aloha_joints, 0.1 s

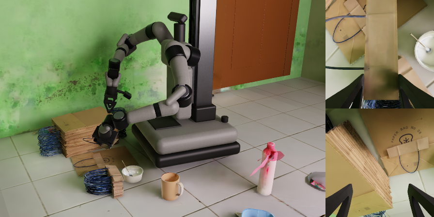R joints -54 53 -71 -124 -43 -10 -78, 400 -83 272, 13 -9 -99, 27 96 -5, 71. L joints -20 51 -24 -90 -14 -31 -76, 482 196 194, -9 -49 -87, -82 53 -22, 43. Torso joints 11. Base. Camera 742 1682 921, -32 -88 -34, -94 35 0
[-0.341, 0.882, -0.423, -1.578, -0.251, -0.535, -1.324, 0.48, -0.950, 0.933, -1.242, -2.171, -0.759, -0.171, -1.366, 0.79, 0.011, 0.000, 0.000, 0.000]

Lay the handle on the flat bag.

[-0.376, 0.856, -0.454, -1.631, -0.281, -0.527, -1.350, 0.42, -0.956, 0.910, -1.262, -2.171, -0.799, -0.230, -1.363, 0.79, 0.011, 0.000, 0.000, -0.001]
